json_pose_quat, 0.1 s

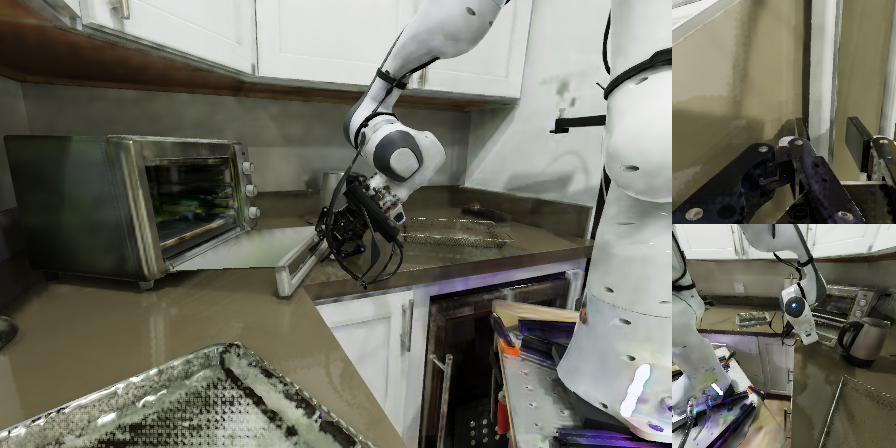R 523 -125 30, 68 21 -71, 70 13 70, 32. Camera 228 525 264, 35 -91 -23, -93 -37 1
{"arm": {"position": [0.523, -0.125, 0.030], "rotation": [0.215, 0.578, 0.721, 0.316], "gripper": 0.032}}

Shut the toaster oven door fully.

{"arm": {"position": [0.522, -0.126, 0.032], "rotation": [0.218, 0.577, 0.721, 0.316]}}
